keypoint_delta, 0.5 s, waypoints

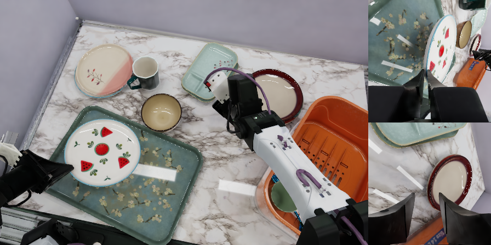R 171 662 309, 2 75 66, 67 -50 54, 51. L -320 629 117, 33 68 65, 64 -67 37, 7. Camera 751, -1 93 36, 100 1 0

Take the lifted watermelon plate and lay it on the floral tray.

R509513504522505500530494496 L503512500502508491512499496
